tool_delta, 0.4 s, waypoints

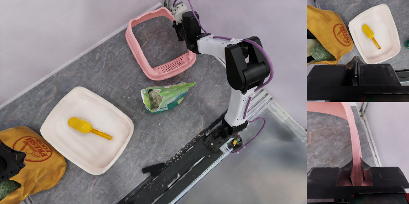R 132 725 588, -22 51 83, 90 -23 37, 13. L -367 472 -16, -32 81 49, 86 3 51, 0. Camera 801, 0 96 27, 100 0 0

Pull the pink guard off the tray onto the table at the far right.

R473495527501504499487 L500500500
